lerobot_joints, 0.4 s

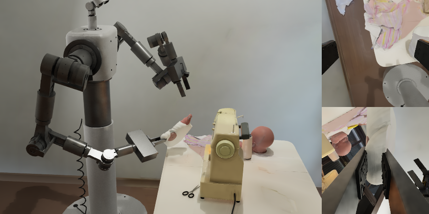R joints 73 -100 -90 -84 103 46 83, 351 -69 99, 74 67 -1, -60 67 44, 13. L joints -136 -101 154 -120 -27 139 -70, 452 158 290, 35 3 -93, -20 -97 -10, 94. Camera 515 -1776 900, -10 93 -34, 99 10 0
{"right_j1.pos": 73.2, "right_j2.pos": -99.7, "right_j3.pos": -90.2, "right_j4.pos": -83.7, "right_j5.pos": 103.3, "right_j6.pos": 45.7, "right_j7.pos": 83.4, "right_grip.pos": 14, "left_j1.pos": -136.0, "left_j2.pos": -100.7, "left_j3.pos": 153.5, "left_j4.pos": -120.3, "left_j5.pos": -26.9, "left_j6.pos": 139.4, "left_j7.pos": -70.3, "left_grip.pos": 100}

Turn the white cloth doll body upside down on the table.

{"right_j1.pos": 74.7, "right_j2.pos": -97.6, "right_j3.pos": -92.7, "right_j4.pos": -84.9, "right_j5.pos": 104.4, "right_j6.pos": 42.3, "right_j7.pos": 68.3, "right_grip.pos": 0, "left_j1.pos": -136.0, "left_j2.pos": -100.7, "left_j3.pos": 153.5, "left_j4.pos": -120.3, "left_j5.pos": -26.9, "left_j6.pos": 139.4, "left_j7.pos": -70.3, "left_grip.pos": 100}
